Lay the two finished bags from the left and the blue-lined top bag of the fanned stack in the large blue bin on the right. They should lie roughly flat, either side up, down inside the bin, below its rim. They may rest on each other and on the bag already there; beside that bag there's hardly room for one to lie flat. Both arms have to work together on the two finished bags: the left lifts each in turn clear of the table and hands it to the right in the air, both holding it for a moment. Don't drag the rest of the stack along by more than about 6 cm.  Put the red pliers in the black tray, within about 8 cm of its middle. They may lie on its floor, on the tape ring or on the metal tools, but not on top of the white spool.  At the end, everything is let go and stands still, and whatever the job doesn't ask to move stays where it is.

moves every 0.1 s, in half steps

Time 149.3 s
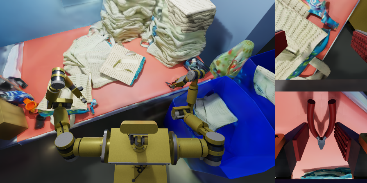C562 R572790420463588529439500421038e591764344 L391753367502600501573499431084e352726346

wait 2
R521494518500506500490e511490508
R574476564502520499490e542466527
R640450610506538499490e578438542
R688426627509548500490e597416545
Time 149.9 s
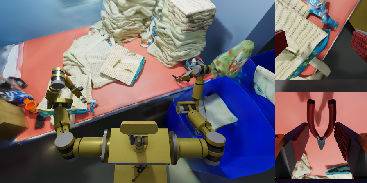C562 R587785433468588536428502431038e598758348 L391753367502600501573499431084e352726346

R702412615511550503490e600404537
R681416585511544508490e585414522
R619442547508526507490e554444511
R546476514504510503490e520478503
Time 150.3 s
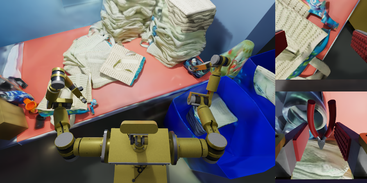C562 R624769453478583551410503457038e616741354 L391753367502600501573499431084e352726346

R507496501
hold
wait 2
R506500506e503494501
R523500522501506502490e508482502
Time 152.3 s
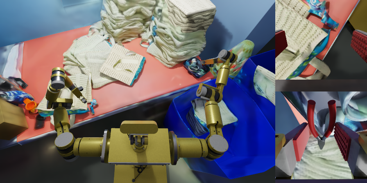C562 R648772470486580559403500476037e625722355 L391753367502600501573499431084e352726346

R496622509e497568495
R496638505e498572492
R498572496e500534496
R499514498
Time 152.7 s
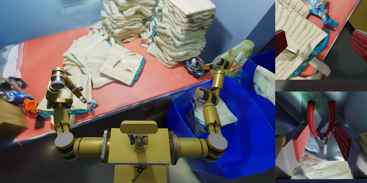C562 R648790472486580559403500476037e624732354 L391753367502600501573499431084e352726346

hold
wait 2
R500500500500500500514
R500500500500500500511
R500500500500500500510
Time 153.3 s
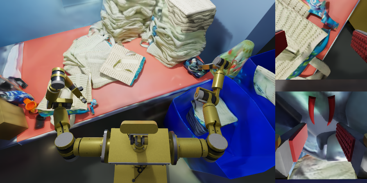C562 R648790472486580559403500476044e624732354 L391753367502600501573499431084e352726346

R500500500500500500505
hold
hold
hold
R502488499
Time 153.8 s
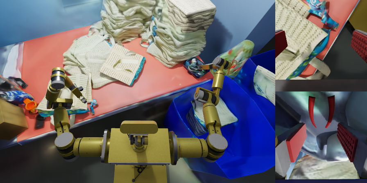C562 R648790471485580559403500476046e624731354 L391753367502600501573499431084e352726346

R503476496
R502472499
R500472500
R501472497
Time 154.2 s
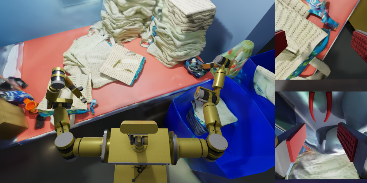C562 R648785471485580558403500476046e624730354 L391753367502600501573499431084e352726346

R501472497
R502472499
R502472499
R501472497
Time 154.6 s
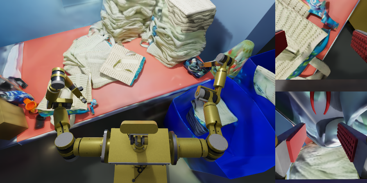C562 R648780470485580558403500476046e624727355 L391753367502600501573499431084e352726346

R501472497
R502470499500502500536
R502470499500502500536
R502484499500500500526
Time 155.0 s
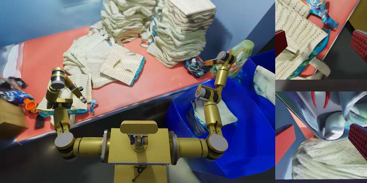C562 R648774470486580558403500477078e624724355 L391753367502600501573499431084e352726346

R500496500500500500508
hold
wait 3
L496504497499498498500e495504496
L484512488494490494500e480516484
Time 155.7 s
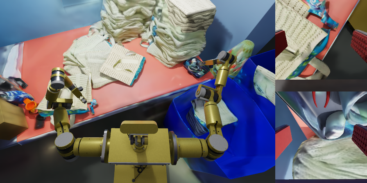C562 R648773470486580558403500477082e625724355 L390753366503600500574498432084e351727345

L467524477489478488500e460530465
L453532469484468484500e445540446
L441534459482462480500e436542428
L430530452484456479500e430540413
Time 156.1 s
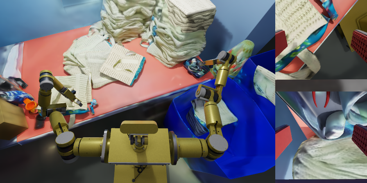C562 R648773470486580558403500477082e625724355 L379760359518598491586480454084e339734333

L423524446484452484500e429530400
L421512443486450487500e432514393
L421500443490450490500e440500389
L426488447494454494500e448484396
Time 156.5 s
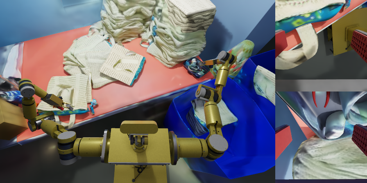C562 R648773470486580558403500477082e625724355 L363761347531595492594469490084e326736311

L433476452497460499500e458470407
L442468461499466503500e467460420
L453466469501472506500e476456436
L466468475501480506500e485460451
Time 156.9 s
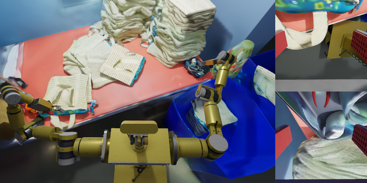C562 R648773470486580558403500477082e625724355 L352754339530595500595470513084e319729294

L478474485500486504500e491468466
L487484493502492504500e495480482
L495494496e499492494
hold
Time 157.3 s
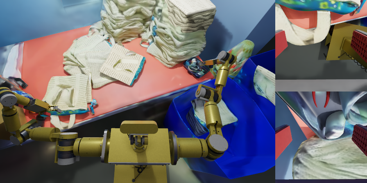C562 R648773470486580558403500477082e625724355 L350751337528596502594472517084e318725290

hold
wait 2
L499500503499500498500e499500498
L500504512502498492500e500508496
L495510521505494484500e501522490
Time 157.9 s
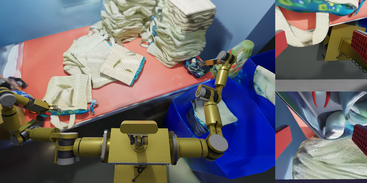C562 R648773470486580558403500477082e625724355 L350751338531595503593469518084e318725290

L488514527507492476500e503532485
L481518531511488471500e505540479
L466524530513482470500e506544469
L450530525513480470500e507544462
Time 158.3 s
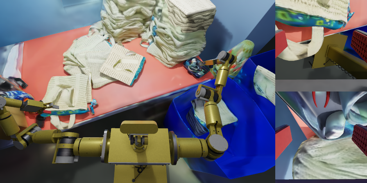C562 R648773470486580558403500477082e625724355 L343755346551584517581446523084e319734284

L436534517514476472500e510542456
L423536506516472475500e510540447
L411540492516470480500e511534441
L403538478516468484500e512526439
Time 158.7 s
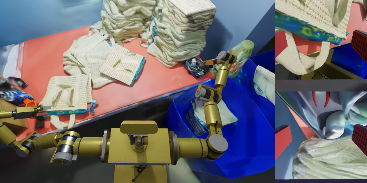C562 R648773470486580558403500477082e625724355 L326763347558571540565430529084e321742273

L404538466515468490500e511520441
L412534459511472494500e511512446
L426526461508476498500e508504457
L445518466506482499500e507504467
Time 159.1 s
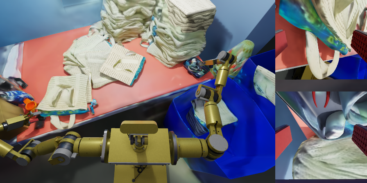C562 R648773470486580558403500477082e625724355 L309769340552565555557425534084e323745263

L467510477504490500500e504500482
L488504491e501498493
hold
hold
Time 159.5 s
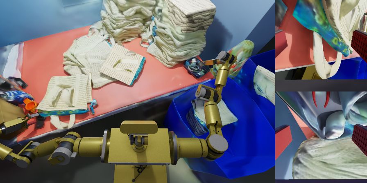C562 R648773470486580558403500477082e625724355 L305770337550564559555424536084e325746260

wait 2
L494506519510490485500e509518495
L474520557536462453500e533562484
L450536575551442431500e554598482
L451540552539452442500e550582491
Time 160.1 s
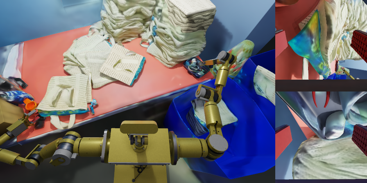C562 R648773470486580558403500477082e625724355 L297775349544528586516404523084e330757258

L478522519516480475500e524536498
L498504501
L500500500
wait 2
L505502522e504506498
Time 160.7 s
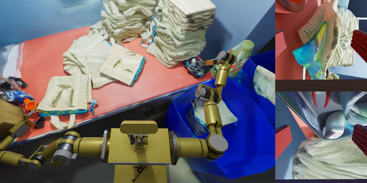C562 R648773470486580558403500477082e625724355 L296777350540521589508402519084e333761258

L523510572498498501500e511516499
L548512604e516524500
L551508581500502500500e512518500
L527504533e504506503
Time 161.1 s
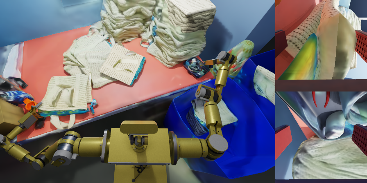C562 R648773470486580558403500477082e625724355 L304778368540522589509402520084e335765258

L507502505
hold
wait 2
L500498500504500500460
L500498500507502501460
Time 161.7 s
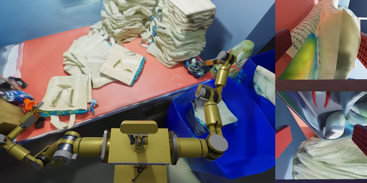C562 R648773470486580558403500477082e625724355 L304778368540520589509402518065e336766258

L500496500509502500460
L498494501511500499460
L498492501509500500460
L500490500510500501460
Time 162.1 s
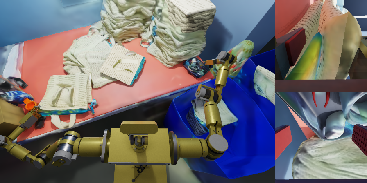C562 R648773470486580558403500477082e625724355 L304777368541515590510401512040e336767260

L500484500512500500460
L500480500511500499460
L500474500509500500490
L500472500509500500490
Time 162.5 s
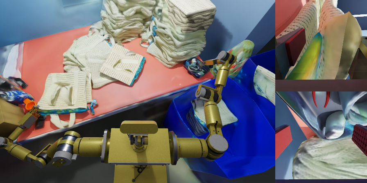C562 R648773470486580558403500477082e625724355 L304773368541508591509401505040e337768261

L500472500507500501490
L500472500505500502490
L500484500
L500484500
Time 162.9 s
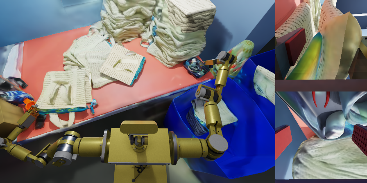C562 R648773470486580558403500477082e625724355 L304768368541505591510400502040e337768261

L500474500
L500484500
L500484500
L500474500
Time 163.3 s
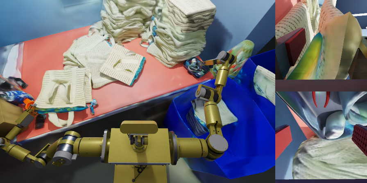C562 R648773470486580558403500477082e625724355 L304764368541505591510400502040e336767260

L500484500
hold
hold
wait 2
L507496501502502499490e503504505
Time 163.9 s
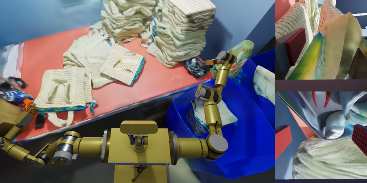C562 R648773470486580558403500477082e625724355 L304762368541505591510400501040e336767261

L531490506503508496490e505512518
L559478516502514495490e512524534
L580468520503520496490e517532552
L594460522504524498490e521534568
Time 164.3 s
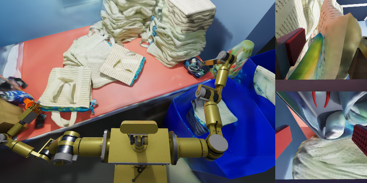C562 R648773470486580558403500477082e625724355 L318757371553503585507400500040e339772269

L602454524502524499490e525534584
L602452524501522502490e530530597
L593450524500518504490e534520607
L584448525498514505490e532508612
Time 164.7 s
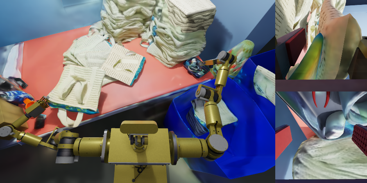C562 R648773470486580558403500477082e625724355 L340748376565506575508400501040e345777290

L572448522498510505490e534496612
L557450521498504505490e532486604
L546452521497500504490e529480594
L534458516499498503490e524476578
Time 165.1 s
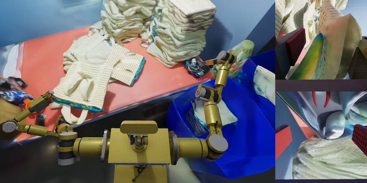C562 R648773470486580558403500477082e625724355 L352739380567511573511401505040e351774310

L522466511499498503490e517478557
L511478508e509484534
L504492503e505496513
hold
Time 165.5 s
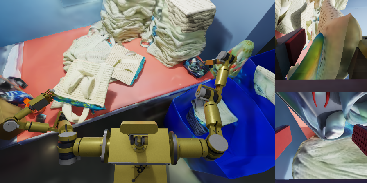C562 R648773470486580558403500477082e625724355 L354736381567512573512401505040e354772317

hold
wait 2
L508502510e506502503
L526510536497504495490e521508514
L554520566495510491490e539512525
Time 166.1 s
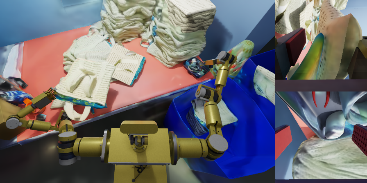C562 R648773470486580558403500477082e625724355 L358737387568511572510401506039e357773319

L585530593492516490490e553514535
L617534609492520490490e568512540
L650532616493522492490e581510547
L679528614495524496490e588504548
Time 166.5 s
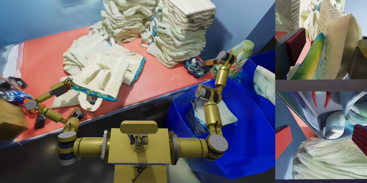C562 R648773470486580558403500477082e625724355 L380744408577511563505401510039e370775327

L697518602498526501490e592498548
L705506584502526504490e590490544
L697494563507524505490e586488537
L673490542508520507490e573486529
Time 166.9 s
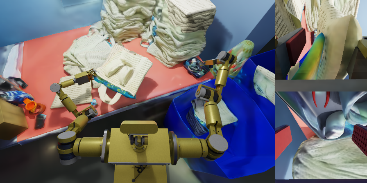C562 R648773470486580558403500477082e625724355 L427746428588512547510401507039e390773337

L634486525507514505490e556488519
L580488509505508504490e534492511
L530496502e512496505
L507498501
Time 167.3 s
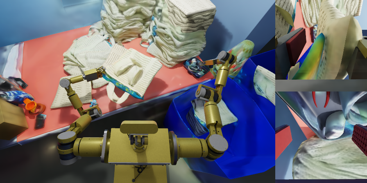C562 R648773470486580558403500477082e625724355 L442745431589513543513401504039e397772339

hold
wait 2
Re502496499
R495498498498504508500e506486499
R488496495495508516500e512470498
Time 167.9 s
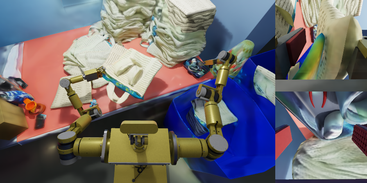C562 R647773469484580557402495479082e625721355 L442745431589513543513401504039e397772339

R486494492491512521500e516458496
R478492489488516527500e521446493
R478488480487518530500e522442490
R471488472485522535500e518438488
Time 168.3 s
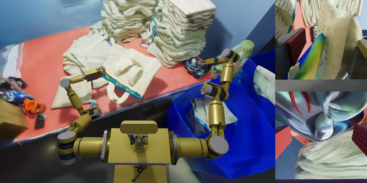C562 R643772467475581553403476491082e630712354 L442745431589513543513401504039e397772339

R459484467483524539500e524430482
R449476462480522543500e532430476
R448474455478524544500e535432472
R457482446475524539500e531424465
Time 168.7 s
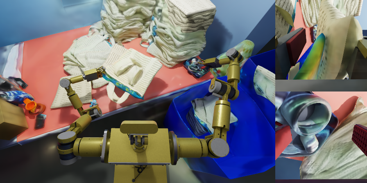C562 R631768456456577546419444518082e636695348 L442745431589513543513401504039e397772339

R450474443475524539500e527434462
R446474443477522538500e528440460
R443470447481518536500e525448461
R450474450481516531500e518458467
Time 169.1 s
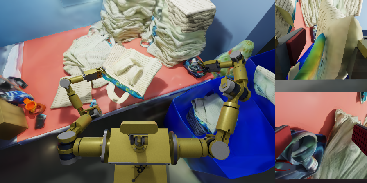C562 R619763444442571541443429541082e641683340 L442745431589513543513401504039e397772339

R458478457484512525500e515468473
R470486466486508517500e512478480
R483490482493504508500e508488489
R493494495e503496496
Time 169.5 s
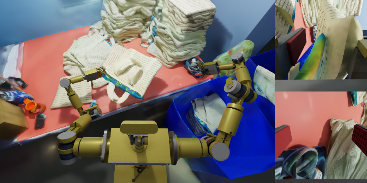C562 R614760438437568539453427550082e643679336 L442745431589513543513401504039e397772339

hold
hold
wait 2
R492502498497502504500e501504502
R472506490492504514500e504506500
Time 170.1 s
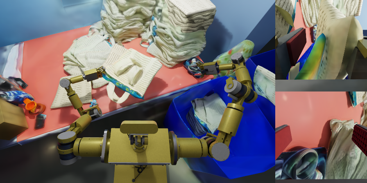C562 R612760438436566538455427551082e643679336 L442745431589513543513401504039e397772339

R447510481485508527500e509510500
R423514472479514537500e511510496
R405512463471518548500e515510494
R391504455463520557500e518516495
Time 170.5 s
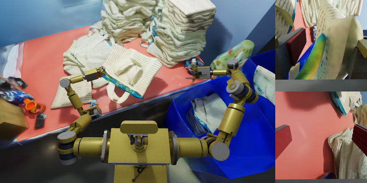C562 R593762431421550536486429569082e646681335 L442745431589513543513401504038e397772339

R385496451454524562500e521518493
R385484449445526566500e522518490
R389474447440526569500e523520492
R397468449432528571500e524520489
